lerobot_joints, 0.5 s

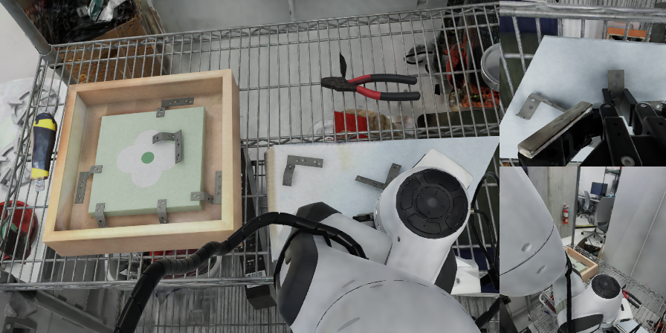R joints -44 48 16 -109 -10 170 -31, 611 -279 29, 28 2 -96, -11 99 -1, 15. Camera 295 -207 866, 44 17 -88, 6 -98 -16
{"j1.pos": -43.6, "j2.pos": 48.1, "j3.pos": 16.4, "j4.pos": -109.3, "j5.pos": -10.1, "j6.pos": 170.0, "j7.pos": -30.7, "grip.pos": 17}

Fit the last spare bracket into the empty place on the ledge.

{"j1.pos": -44.6, "j2.pos": 45.2, "j3.pos": 17.5, "j4.pos": -110.7, "j5.pos": -9.7, "j6.pos": 168.0, "j7.pos": -30.6, "grip.pos": 0}
